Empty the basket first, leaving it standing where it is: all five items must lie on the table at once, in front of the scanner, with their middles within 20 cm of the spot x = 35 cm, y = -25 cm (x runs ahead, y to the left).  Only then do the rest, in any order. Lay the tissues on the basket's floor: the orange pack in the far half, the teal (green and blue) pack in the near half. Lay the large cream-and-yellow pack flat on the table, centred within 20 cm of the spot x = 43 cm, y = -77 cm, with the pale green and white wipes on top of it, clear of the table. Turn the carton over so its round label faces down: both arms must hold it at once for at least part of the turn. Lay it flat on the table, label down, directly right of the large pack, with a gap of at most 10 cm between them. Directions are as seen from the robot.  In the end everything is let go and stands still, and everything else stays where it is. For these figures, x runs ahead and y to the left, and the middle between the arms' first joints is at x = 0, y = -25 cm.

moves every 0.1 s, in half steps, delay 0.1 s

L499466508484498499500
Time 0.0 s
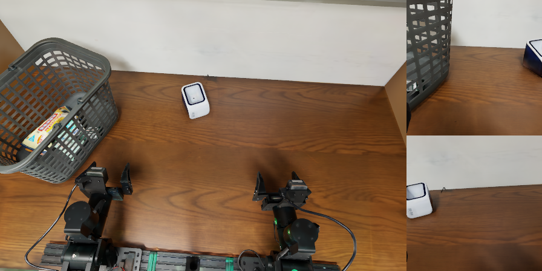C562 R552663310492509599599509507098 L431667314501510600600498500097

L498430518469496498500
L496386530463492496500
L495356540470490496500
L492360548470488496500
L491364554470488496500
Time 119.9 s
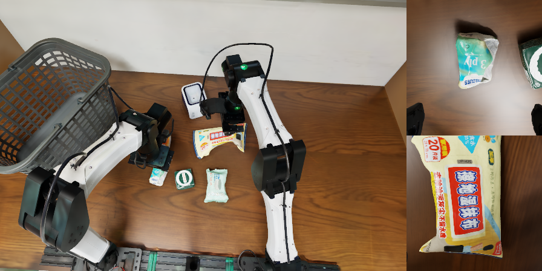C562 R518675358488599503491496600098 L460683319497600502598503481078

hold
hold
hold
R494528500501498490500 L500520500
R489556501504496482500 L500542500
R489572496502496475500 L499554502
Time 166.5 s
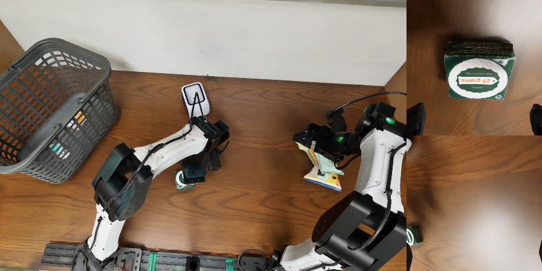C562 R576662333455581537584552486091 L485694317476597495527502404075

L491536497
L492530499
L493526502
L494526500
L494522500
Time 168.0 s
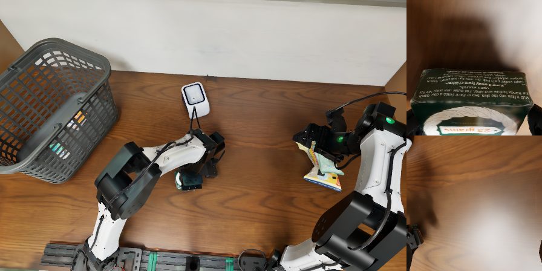C562 R576662333455581537584552486091 L483706315475597495526502403071

L499502504500500500486
L499502502501498498486
L501502503501498498486
L499502502501498498486
L499502502500498500486
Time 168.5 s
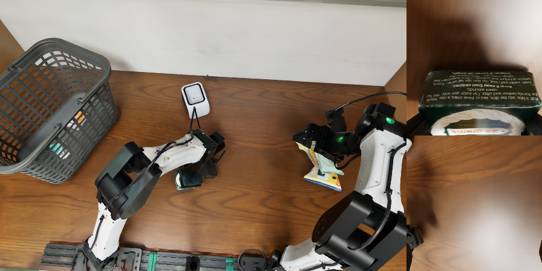C562 R576662333455581537584552486091 L482706315475597495525502403056

L499502502500498500493
L499502502501498498493
L499502502501498498493
hold
hold
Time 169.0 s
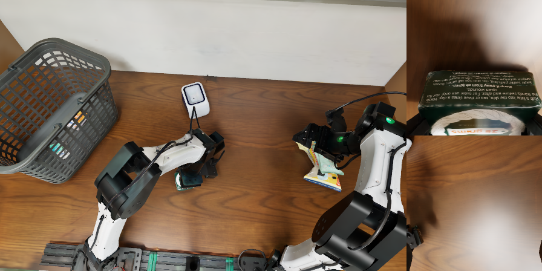C562 R576662333455581537584552486091 L482706315476597495525501403056

hold
R472490501507504511500 L501470503506500494490
R444480503512506521500 L501440503513500485490
R427478499514506528500 L503422505519502481490
R414480493513506536500 L509396509518506470490
R412484492511508542500 L517386512516510463490
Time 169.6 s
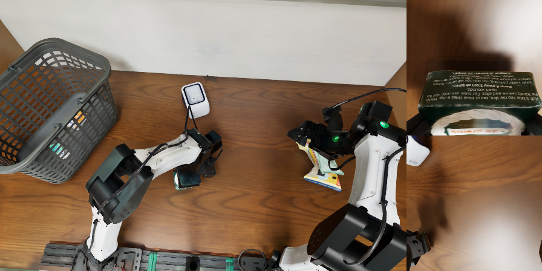C562 R570658334452575545582557491091 L482701315480598499526505403056

R417486489508506540500 L516394509512512464490
R415482489506506544500 L520396504510516463490
R413480488506504546500 L523396501509518461490
R421484484503502543500 L523400501508518463490
R420482480502500545500 L525392502511520460490
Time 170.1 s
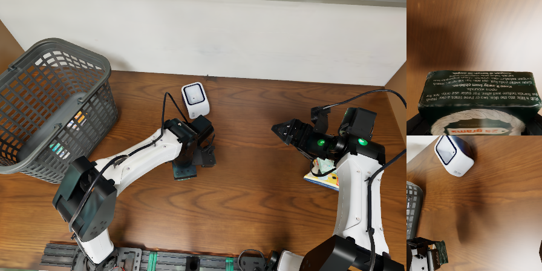C562 R555651335441558556569572499091 L483685318500600508522508403056

R420480480501500547500 L530384504512520458490
R428486476498498546500 L530386506514518458490
R423480472496496549500 L534372507518520453490
R417476470498494552500 L534360507519522449490
R410470462494488557500 L537346508521526444490
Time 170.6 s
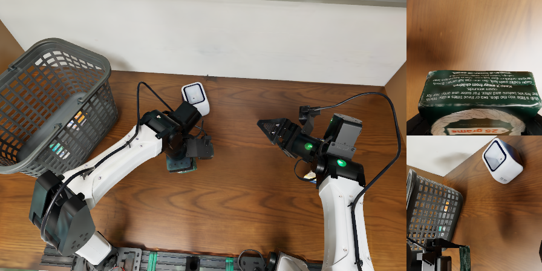C562 R540641334430534563553584514091 L485672320522597512516509402056

R410470455489486559500 L537338504522528440490
R418476456482484559500 L535338497522528440490
R424482456478482560500 L535338490522530440490
R433486461475482557500 L534338488524530441490
R438492465473482556500 L532336485524530441490
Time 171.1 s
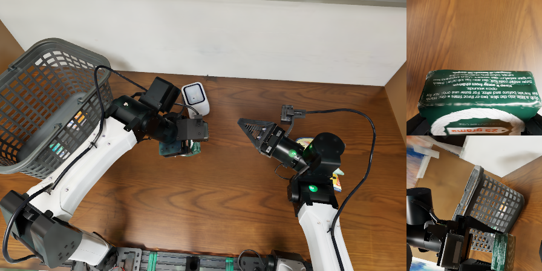C562 R521625326416499554522591536091 L489650325552583518510515402056

R452498473472484552500 L529340482525530443490
R466506489470490545500 L528350480524528447490
R477518505468494538500 L525364477524526453490
R491528516470500526500 L519392475518520464490
R495530522476502522500 L513400473516518470490
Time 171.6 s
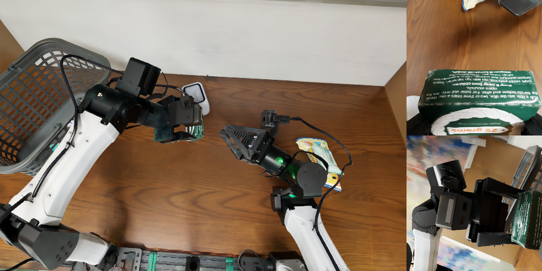C562 R510617317412475541492592538091 L492633327574565518504522403056

R497528520481502519500 L511402474518516472490
R496530520484502518500 L510402476520516473490
R497532520482502515500 L508412475516514476490
R497532520483502513500 L506416475516514478490
R497532520484502511500 L506420477516512478490
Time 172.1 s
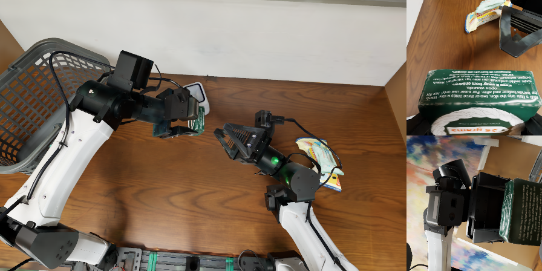C562 R508615317414466539481591537091 L493625327581556517502525403056

R498532518486502510500 L506424477515512480490
R498532518486504510500 L506426475515512482490
R498532518486504510500 L506424475515512482490
R502534520485504508500 L506432477514510484490
R504534520486504504500 L504442476511508487490
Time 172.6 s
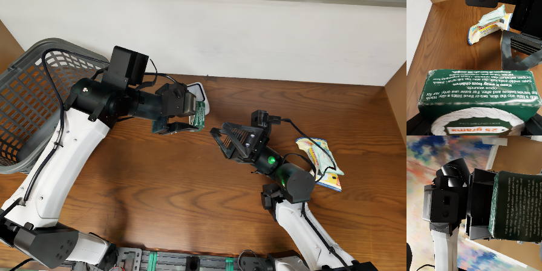C562 R507614317416461537475590537091 L494621327585551516501528404056

R504536518487504502500 L503448478510508489490
R505534516487506502500 L501448477510506489490
R505534516487506502500 L501448477510506489490
R504528514489504501500 L501450477509506491490
R503518511494502500500 L501454477509506491490
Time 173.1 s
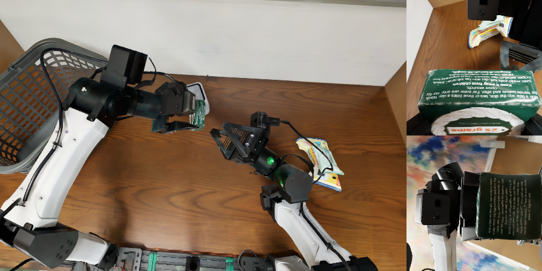C562 R507616318417461539474590534091 L494620327586549515501529404056

R501508504 L500466481508504494490
L500482487
L501496496
L501506498
L502506501
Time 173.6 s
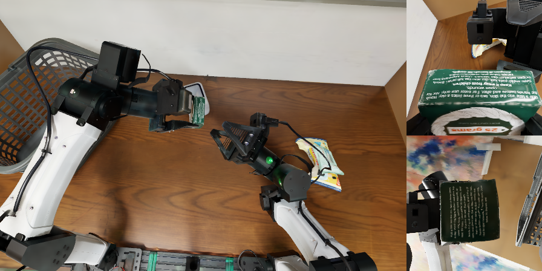C562 R507619319417463541474591531091 L494613325588544516500534406056

L502506501
L502506501
L501506503
L501506503
L499506502
L499504504
L499504504
R483490507 L499504502
R466480514 L501504503
R455468521 L501504503
